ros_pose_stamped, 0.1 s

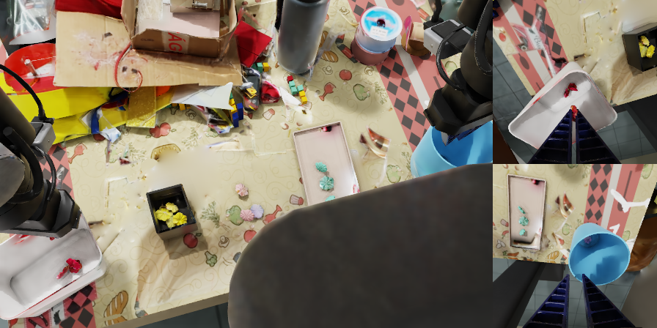R 302 -306 188, 0 0 -100, 13 -99 0, 20. L 333 260 136, 1 0 -100, -34 -94 0, 7. Camera 101 46 836, 34 -10 -93, -27 -96 0
right_pose: {position: {x: 0.3025, y: -0.3057, z: 0.1879}, orientation: {x: -0.998, y: -0.066, z: -0.001, w: 0.002}}
right_gripper: {position: 0.0196}
left_pose: {position: {x: 0.3330, y: 0.2604, z: 0.1365}, orientation: {x: -0.985, y: 0.174, z: -0.005, w: 0.001}}
left_gripper: {position: 0.0068}

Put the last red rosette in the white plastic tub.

right_pose: {position: {x: 0.3024, y: -0.3058, z: 0.1877}, orientation: {x: -0.998, y: -0.066, z: -0.001, w: 0.002}}
right_gripper: {position: 0.0193}
left_pose: {position: {x: 0.3085, y: 0.2872, z: 0.0859}, orientation: {x: -0.988, y: 0.157, z: -0.001, w: -0.001}}
left_gripper: {position: 0.0000}
